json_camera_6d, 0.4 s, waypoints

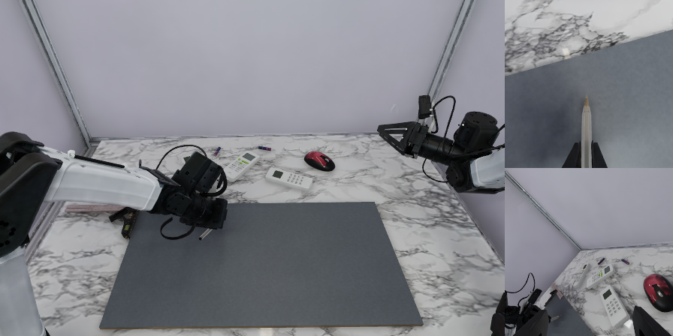R 322 -88 781, -82 -37 44, 44 9 89, 67. L -84 122 783, 30 32 90, 94 7 -34, 7. Camera 656, -1 -76 -65
{"right": {"position": [0.322, -0.088, 0.781], "rotation": [0.370, -0.924, -0.091, 0.444, 0.090, 0.891], "gripper": 0.067}, "left": {"position": [-0.084, 0.122, 0.783], "rotation": [0.170, -0.945, 0.278, 0.937, 0.069, -0.342], "gripper": 0.007}}

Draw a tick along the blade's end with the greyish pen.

{"right": {"position": [0.322, -0.087, 0.781], "rotation": [0.370, -0.925, -0.089, 0.444, 0.092, 0.891], "gripper": 0.068}, "left": {"position": [-0.138, 0.091, 0.785], "rotation": [-0.013, -0.904, 0.427, 0.986, -0.081, -0.143], "gripper": 0.000}}
